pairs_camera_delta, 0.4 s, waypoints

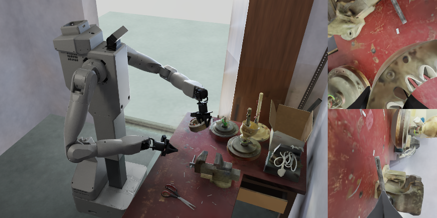R 81 270 1889, 96 24 14, 28 -79 -54, 0. L 270 110 1894, 13 99 11, -66 0 75, 34. Base. Camera 1365, 0 -83 -56

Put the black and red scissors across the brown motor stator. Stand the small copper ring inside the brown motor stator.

R: position x=+0 y=+0 z=+0 rotation rx=+0.1 ry=+0.0 rz=+0.1 | L: position x=-9 y=+37 z=+98 rotation rx=+6.3 ry=-2.7 rz=+9.4 grip=-34 | base forward=+0 left=+0 turn_left=+0.0
